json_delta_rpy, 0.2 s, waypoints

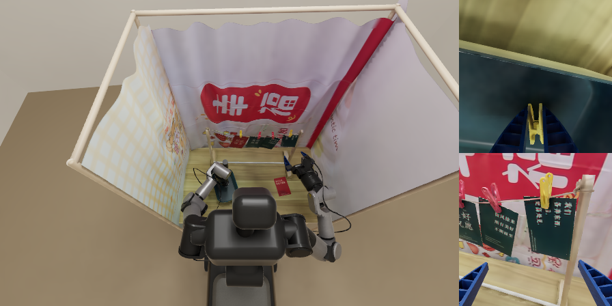R 438 -321 391, 93 25 -26, 26 -97 1, 102. L 415 118 24, 7 1 -100, 84 54 6, 15. Camera -108 45 1456, 47 1 -88, -1 -100 -2

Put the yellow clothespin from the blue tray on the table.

{"left": {"position": {"x": -0.2, "y": -20.0, "z": 30.0}, "rotation": {"roll": -0.1, "pitch": -0.2, "yaw": 0.1}, "grip": 0.00}}
